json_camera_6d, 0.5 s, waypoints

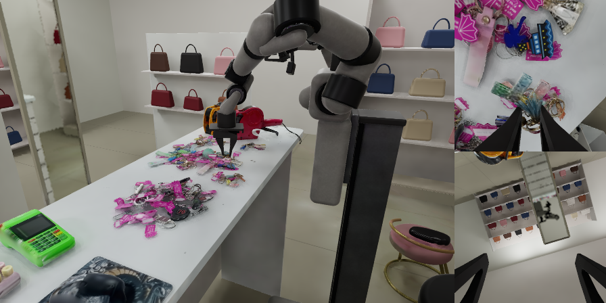R 144 -380 1179, -88 24 41, -42 3 -91, 89. L -2 7 931, 0 94 35, 100 0 -1, 17. Camera 413, 0 -93 -36
{"right": {"position": [0.144, -0.380, 1.179], "rotation": [0.229, 0.971, -0.069, -0.419, 0.034, -0.907], "gripper": 0.089}, "left": {"position": [-0.002, 0.007, 0.931], "rotation": [0.007, -0.350, 0.937, 1.000, -0.002, -0.008], "gripper": 0.017}}

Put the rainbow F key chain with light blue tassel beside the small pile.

{"right": {"position": [0.144, -0.380, 1.179], "rotation": [0.229, 0.971, -0.069, -0.419, 0.034, -0.907], "gripper": 0.089}, "left": {"position": [0.028, 0.058, 0.827], "rotation": [0.133, -0.361, 0.923, 0.991, 0.058, -0.120], "gripper": 0.013}}
